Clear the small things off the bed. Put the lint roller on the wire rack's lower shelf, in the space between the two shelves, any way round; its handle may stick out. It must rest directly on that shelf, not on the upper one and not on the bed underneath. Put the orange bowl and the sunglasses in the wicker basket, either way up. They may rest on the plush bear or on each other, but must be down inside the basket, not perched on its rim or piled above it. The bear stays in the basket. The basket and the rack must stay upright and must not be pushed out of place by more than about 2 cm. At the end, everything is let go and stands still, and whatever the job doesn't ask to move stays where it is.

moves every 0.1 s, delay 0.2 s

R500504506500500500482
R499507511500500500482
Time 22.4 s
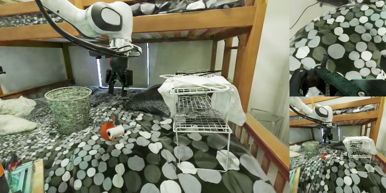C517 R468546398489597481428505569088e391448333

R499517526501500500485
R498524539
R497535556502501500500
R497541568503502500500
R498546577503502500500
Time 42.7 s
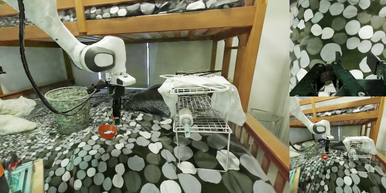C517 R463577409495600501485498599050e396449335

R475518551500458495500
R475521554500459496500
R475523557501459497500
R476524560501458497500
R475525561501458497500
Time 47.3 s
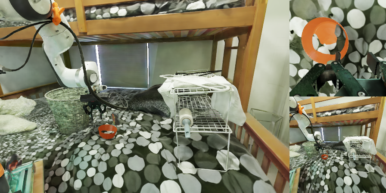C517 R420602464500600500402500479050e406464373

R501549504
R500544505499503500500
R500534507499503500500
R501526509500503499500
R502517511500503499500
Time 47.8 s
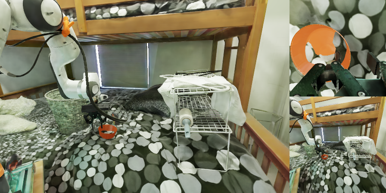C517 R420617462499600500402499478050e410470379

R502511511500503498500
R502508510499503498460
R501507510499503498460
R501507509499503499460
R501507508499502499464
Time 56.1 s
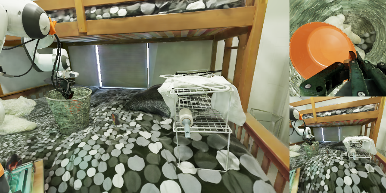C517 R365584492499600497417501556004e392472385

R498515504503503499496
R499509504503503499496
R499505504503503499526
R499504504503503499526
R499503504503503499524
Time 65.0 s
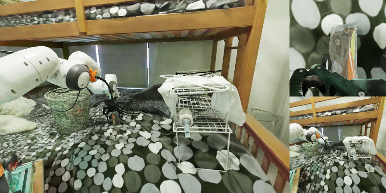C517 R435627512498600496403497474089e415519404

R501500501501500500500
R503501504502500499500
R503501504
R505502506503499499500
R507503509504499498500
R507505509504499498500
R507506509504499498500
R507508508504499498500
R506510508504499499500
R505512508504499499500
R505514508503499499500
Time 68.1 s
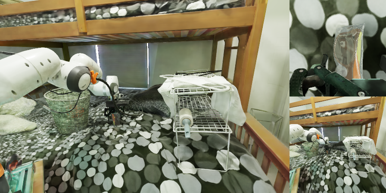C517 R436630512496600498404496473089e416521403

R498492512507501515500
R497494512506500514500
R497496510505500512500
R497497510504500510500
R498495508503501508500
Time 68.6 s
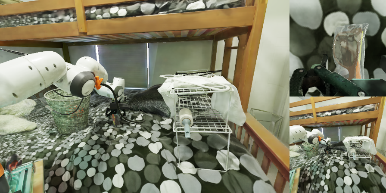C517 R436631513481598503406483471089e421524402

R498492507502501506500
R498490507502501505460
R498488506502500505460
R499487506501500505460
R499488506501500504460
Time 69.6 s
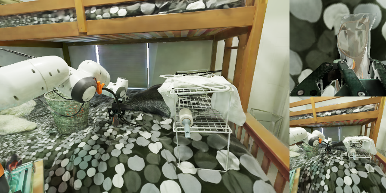C517 R435630516473596507407476471029e422528401

R499501499499500500476
R499501499500500500476
hold
hold
hold
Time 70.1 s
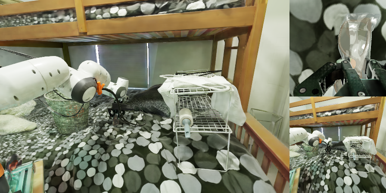C517 R435630515473596506408475471024e423528401

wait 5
R500494499
R500487499
R500468498
R502450497
R503426493499501498490
R503410487498502497490
R500402476496503495490
R498399466494504493490
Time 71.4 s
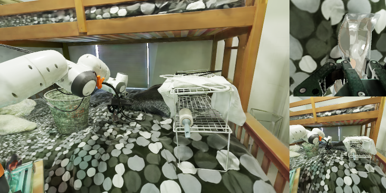C517 R435619517473596509408477469024e423520400

R495401456492505491490
R495403451491506490490
R494405448491507489490
R495407448492507488490
R491414450492510487490
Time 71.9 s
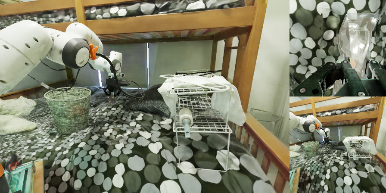C517 R434583512481598508405484473024e422493392

R487421453493512487490
R476435458493517489490
R466447464494520490490
R451463470494526491490
R441475475495530493490
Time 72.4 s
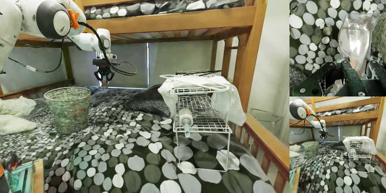C517 R427554500492600504401493485024e413472380

R432487479496535494490
R428495483497538495490
R433499487498536496490
R439501491499534496490
R452499495501529496490
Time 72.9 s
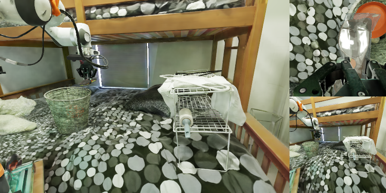C517 R400549493497600499403497523024e402464374

R462498497501526496490
R475495499502520496490
R484494500502515496490
R495492501502510496490
R501491501502507496490
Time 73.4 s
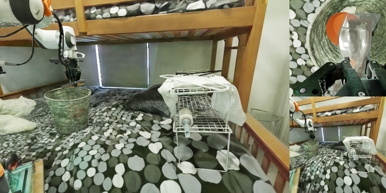C517 R380553491497600498414498551024e396463374

R505490502502505497490
R506490502502504497490
R506490502502503497490
R505490502502503497490
R504491501502502497490
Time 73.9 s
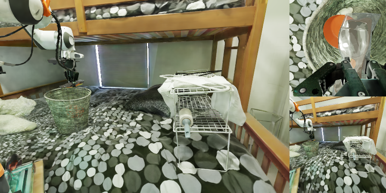C517 R378553491497600498417499556024e395463374

R502493501501501497490
R501497500
hold
R500502499
R501502499
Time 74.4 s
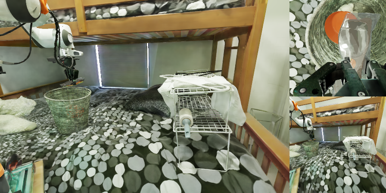C517 R379550491500600500418500558024e395462373

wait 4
R498507499499500501490
R497513498
R495529497497500503490
R493542497496500504490
R491555498495500506490
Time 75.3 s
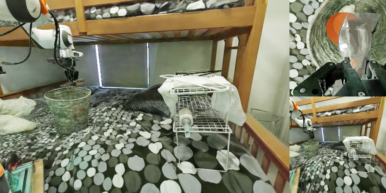C517 R379552490500600499418501558024e395463374

R490561498495501507490
R490557500496501506490
R491550501497501506490
R492540503498501505490
R494534504499501504490
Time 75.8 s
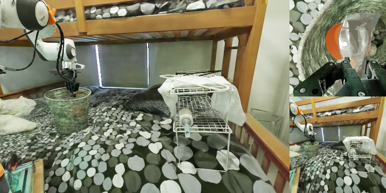C517 R378571487497600491418503557024e397467379

R495531505501501503490
R496531505
R496527505
R497523505
R497514506
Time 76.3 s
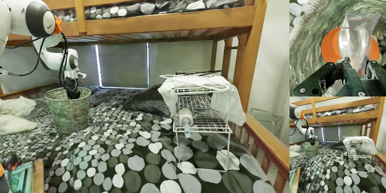C517 R377584486494599489418501558024e398471384

R498508506
R498505505501500501535
R498505505501501501535
R498505505501501501535
R498504505501500500525
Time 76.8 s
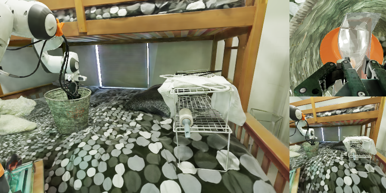C517 R376588486493599489418501557028e399472385

R499502504501500500516
R499500503500500500506
R500498502
R500498502
R500498502
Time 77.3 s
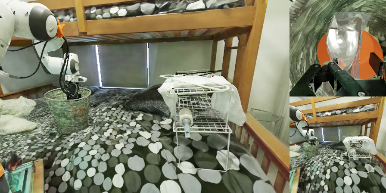C517 R376589487493599490418500557059e399473386

hold
hold
hold
hold
hold
R501500498
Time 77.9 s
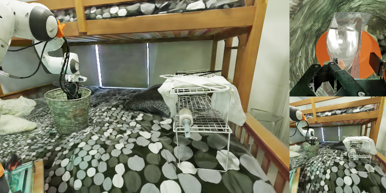C517 R376589488493599490418500558059e399473386

R501499498
R501499498
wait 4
R500493500
R500485500
R500467500
R499451498
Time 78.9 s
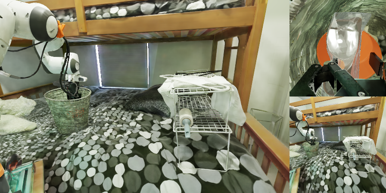C517 R376588488493599489418500558059e398473386

R498430497503500499500
R497417495504500499500
R496416493505500498530
R496421492506500498530
R496435492506500498527
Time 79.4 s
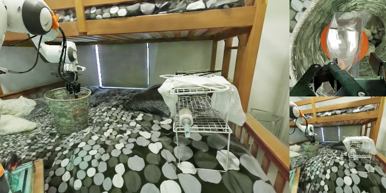C517 R377569490496600492418501557060e397468381

R496448492505501499517
R496464492503501500507
R496476493502501500500
R496487494
R495494495
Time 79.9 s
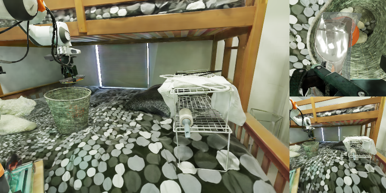C517 R377546489501600499418501557089e393461372

R496498496
R496499496
R496499496
R496499496
R496499496
R497499496
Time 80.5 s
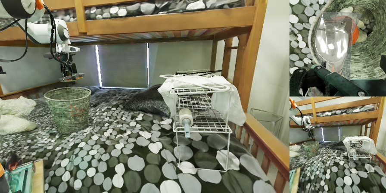C517 R377544489502600500418501558089e393460370

R499499496
R501500497
R502500497
R502501497
R501501498
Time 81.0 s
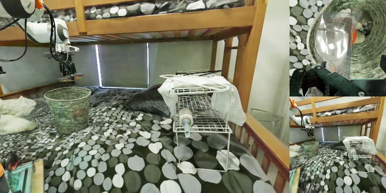C517 R376543488500600500418500558089e393460370

hold
hold
hold
hold
hold
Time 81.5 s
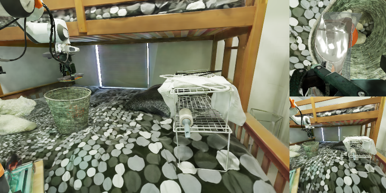C517 R376544487500600499419501558089e393460369

R500508502500500501473
R499515502499500501473
R497532504498499503477
R495547506497499504488
R494562510496499505500
R493572512495499506500
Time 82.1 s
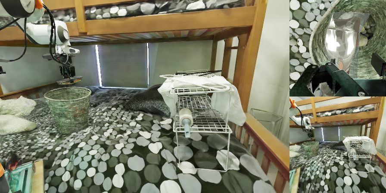C517 R376548486500600497419501558063e393460370

R494569513496500505500
R495563513497500504500
R497554513498499503500
R499548512
R500544511
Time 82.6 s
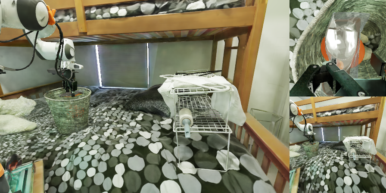C517 R374571486493599490419501558062e396467379

R501543511
R502537510502498498500
R502532509502498498500
R502521509502499498500
R502514509502499497500
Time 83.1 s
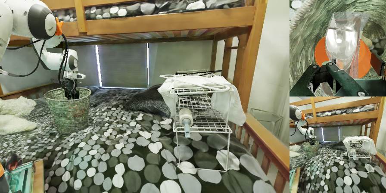C517 R373585486491599488419499559062e398472385

R502509508502498497500
R502507508502498497500
R502507508502498497500
R502507508502498497500
R501507507502499498500
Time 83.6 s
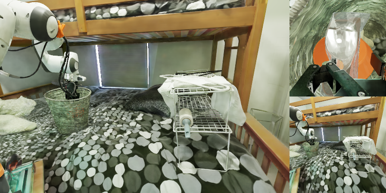C517 R373587487490599488419499559062e399473386

R500506505
R500504504
R501502502
hold
hold
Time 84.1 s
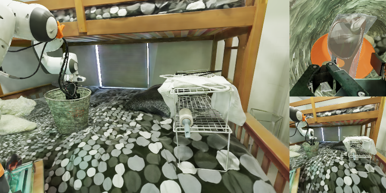C517 R373589488493599490418499557062e398474386

hold
hold
hold
hold
hold
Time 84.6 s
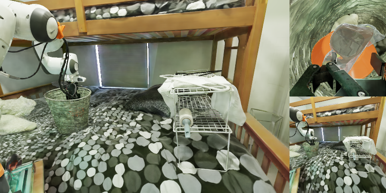C517 R374589489493599490418499558062e398474387

R499502499
R499505499
R499507499
R499509500
R500510500
R500511500
R500511501
R500510501
R500509501
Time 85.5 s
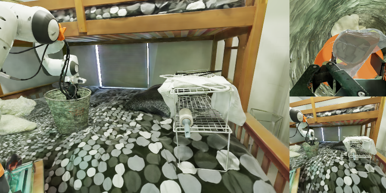C517 R373592488492599490418500558062e398476388

R500509501
R500509501
R500509501
R500509501
R500509501
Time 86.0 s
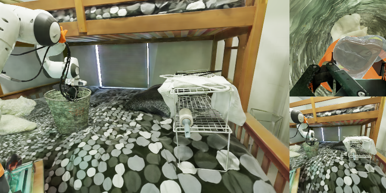C517 R373596488492599490418500558062e399477389

R500506501
R500503501
hold
hold
hold
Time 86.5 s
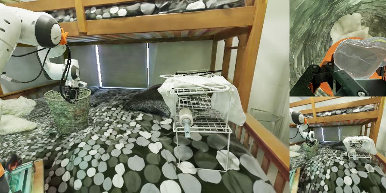C517 R373598489492599490418500558062e399478390

hold
hold
hold
hold
R501500498500500500520
R501500498499500500520
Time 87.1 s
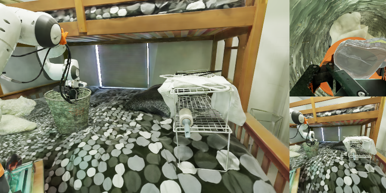C517 R373598489492599490418499558063e398478390

R501500498499500500517
R500500498499500500510
R500500498499500500509
R499500498499500500508
R499500498499500500505
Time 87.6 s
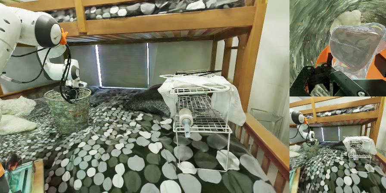C517 R374598489493599490419499558076e398478390

R499500498
R499500498
R499500498
R499500498
R499500498
R500500498
hold
R500494499
R500489499
R500477500
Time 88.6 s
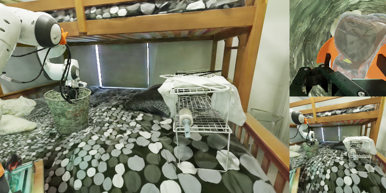C517 R374598489493599490419500558080e398478390

R501466502
R501460503
R501458504
R500464503
R500472503
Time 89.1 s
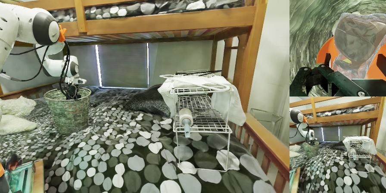C517 R374592489494599489418502558080e398476389

R500482502
R500488502
R500492502
R500493502
R500493502
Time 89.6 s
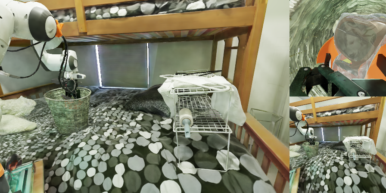C517 R374585489495599489419502558080e397474386

R500493502
R500493502
R501494502
R501496501
hold
hold
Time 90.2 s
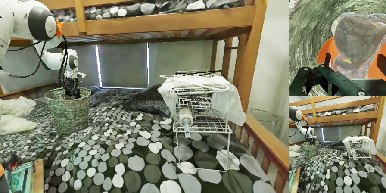C517 R374583490493599490419500559080e397473386

hold
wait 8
R500508499
R499514499
R499525498
R498534498
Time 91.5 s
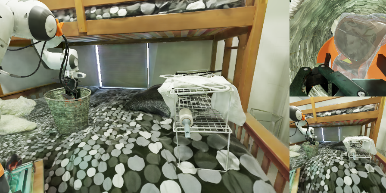C517 R374583489492599489419500558080e398473386

R499535501
R500533504503500499500
R502527506504500498500
R503523506504500498500
R503516506504500497500
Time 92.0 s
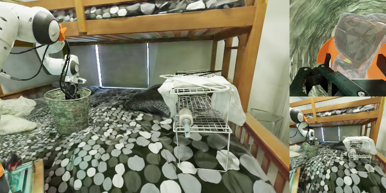C517 R373592487491599487418500558080e398476388

R504511506503500497500
R504507506503500497486
R503505507504500497486
R503505507504500497487
R503505507504500497500
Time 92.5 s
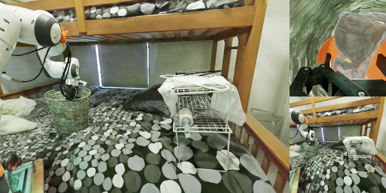C517 R373596487490599487418500558074e399478389

R502505504503500498500
R501505502
R500503501
hold
hold
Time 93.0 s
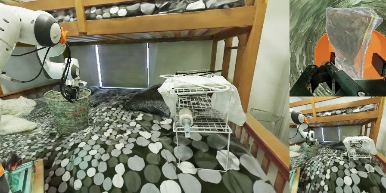C517 R374597489492599490418499557066e399478390

hold
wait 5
R500491500
R500483500
R501469501
R501457501
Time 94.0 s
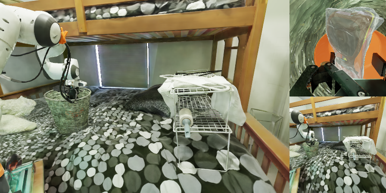C517 R374597489493599491418499558066e398477389

R501457499
R499461497497500501500
R498473495496500501500
R497484494496500502500
R497491494496500502500
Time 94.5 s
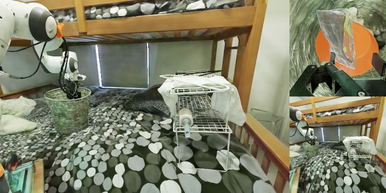C517 R375586491495600493418500558066e397474386

R497494494496500503500
R497494494496500503500
R497494495496500503500
R497494497497500502500
R498495499
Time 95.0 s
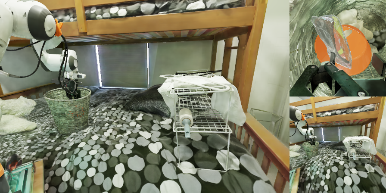C517 R375584490494599492419500558066e397473386

R500498500
hold
R501502500
R500502500
R499502501
